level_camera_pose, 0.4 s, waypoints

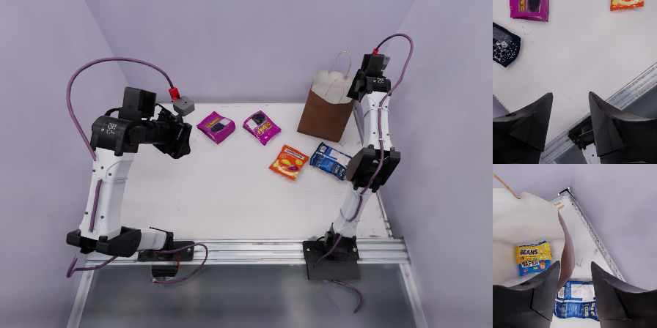R 450 692 695, 43 62 66, 86 -6 -50, 44. L -193 609 409, 42 75 51, 78 -1 -62, 53. Camera 969, 0 87 49, 100 -1 0
R612673424543562566586494450044 L452652352542575551578499438053

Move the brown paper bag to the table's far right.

R608665413542560568587496450045 L452652352542575551578499438054
